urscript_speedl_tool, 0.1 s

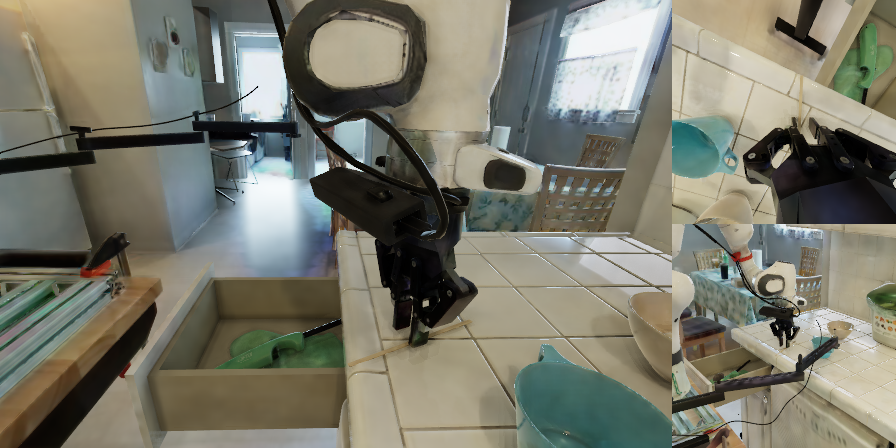R 88 241 302, -2 100 -2, -43 1 90, 29. Camera 263, 0 36 93, 100 -1 0

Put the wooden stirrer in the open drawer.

speedl(in_tool([0.002, -0.001, 0.027, 0.00, 0.00, 0.00]), a=5)
rq_move(174)
